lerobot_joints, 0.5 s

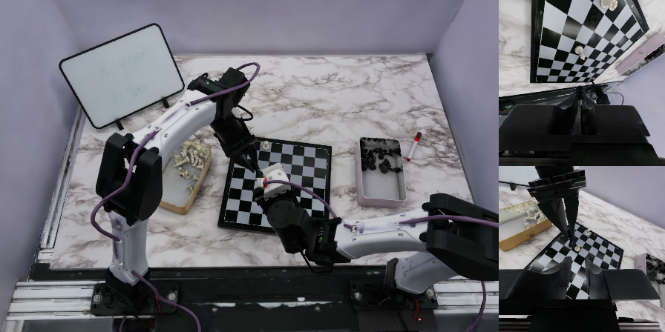R joints 72 84 33 30 53 3, 234 -18 128, 93 28 -23, 33 -91 23, 31. L joints -32 115 98 -64 23 -54, 290 24 129, -9 -40 -91, 38 -86 34, 12. Camera -169 45 953, 48 -1 -88, -2 -100 1
{"right_j1.pos": 72.1, "right_j2.pos": 84.2, "right_j3.pos": 32.7, "right_j4.pos": 30.5, "right_j5.pos": 52.8, "right_j6.pos": 3.0, "right_grip.pos": 35, "left_j1.pos": -31.6, "left_j2.pos": 114.5, "left_j3.pos": 98.4, "left_j4.pos": -64.4, "left_j5.pos": 23.5, "left_j6.pos": -53.6, "left_grip.pos": 14}

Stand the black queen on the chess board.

{"right_j1.pos": 61.8, "right_j2.pos": 80.9, "right_j3.pos": 41.8, "right_j4.pos": -7.0, "right_j5.pos": 55.1, "right_j6.pos": 36.1, "right_grip.pos": 34, "left_j1.pos": -31.6, "left_j2.pos": 114.5, "left_j3.pos": 98.4, "left_j4.pos": -64.5, "left_j5.pos": 23.5, "left_j6.pos": -53.6, "left_grip.pos": 0}
